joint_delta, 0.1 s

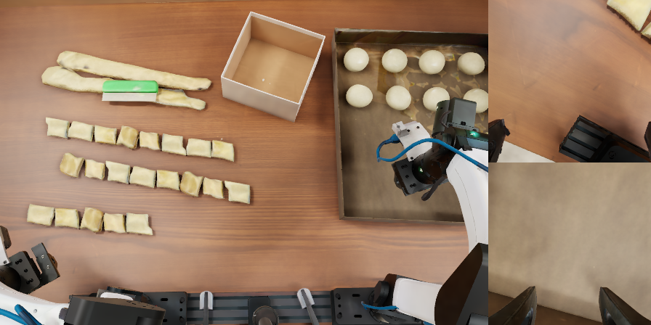R joints -15 85 54 -54 0 -33, 251 -316 87, 8 -1 -100, 31 -95 4, 44. L joints 77 66 49 -66 8 46, 67 433 128, 17 8 -98, 50 -87 1, 94. Camera 38 27 919, 29 0 -96, -2 -100 -1

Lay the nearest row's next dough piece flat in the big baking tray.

R592446475492496548501
